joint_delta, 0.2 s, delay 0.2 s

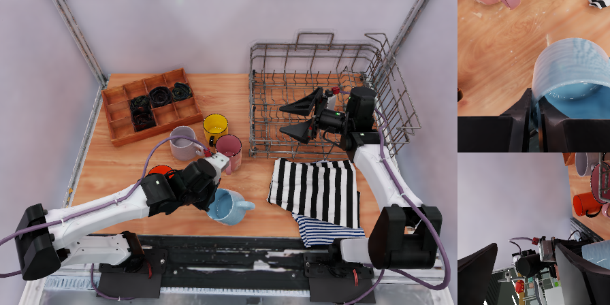R joints 2 77 57 -1 -61 79, 323 -129 294, 43 89 -17, -20 -9 -98, 68. L joints -58 65 46 -33 -10 -20, 163 70 123, 46 -43 -78, -59 -80 10, 7. Camera -166 -1 948, 50 3 -86, 2 -100 -2

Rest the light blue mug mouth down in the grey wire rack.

R529511515548487554499 L528472500656530537493
